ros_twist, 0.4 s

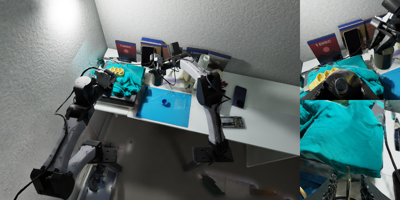R 483 20 125, 6 86 -51, 100 -2 9, 29. L 311 204 290, 85 -44 -28, -51 -84 -22, 31. Camera -160 31 946, 47 -1 -88, -1 -100 0

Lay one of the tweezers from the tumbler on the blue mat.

right_twist: {linear: {x: 0.002, y: 0.001, z: 0.000}, angular: {x: 0.00, y: 0.00, z: 0.00}}
right_gripper: {position: 0.023}
left_twist: {linear: {x: 0.000, y: 0.000, z: 0.000}, angular: {x: 0.00, y: 0.00, z: 0.00}}
left_gripper: {position: 0.028}
